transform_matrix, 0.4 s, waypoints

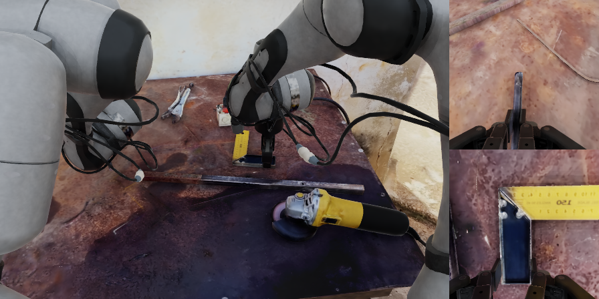R 560 -137 16, 0 -2 -100, 98 -22 0, 39. L 686 341 44, 53 20 -83, 35 -94 0, 13. Camera -173 31 710, 75 -5 -66, -9 -100 -3
right matrix: 0.221 0.975 -0.002 0.560 0.975 -0.221 -0.018 -0.137 -0.018 0.002 -1.000 0.016; gripper: 0.039
left matrix: 0.774 0.354 0.526 0.686 0.294 -0.935 0.197 0.341 0.561 0.002 -0.828 0.044; gripper: 0.013

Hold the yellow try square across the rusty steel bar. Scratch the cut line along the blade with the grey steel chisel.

right matrix: 0.221 0.975 0.001 0.560 0.975 -0.221 0.001 -0.133 0.001 0.000 -1.000 0.018; gripper: 0.000
left matrix: 0.768 0.347 0.539 0.692 0.284 -0.938 0.199 0.346 0.574 0.001 -0.819 0.029; gripper: 0.000
